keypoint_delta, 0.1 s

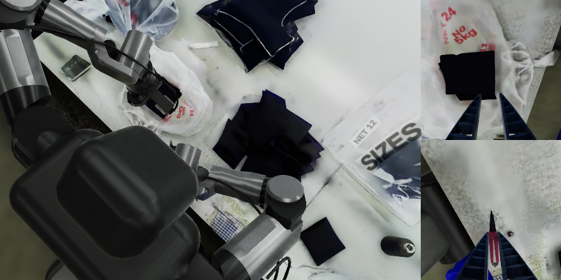R -65 1111 130, 0 100 0, 89 0 46, 14. L -203 1028 402, 0 100 0, -62 0 -78, 28. Camera 1150, 0 97 25, 100 0 0

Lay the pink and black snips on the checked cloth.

R515497480514500506489500494 L500500500
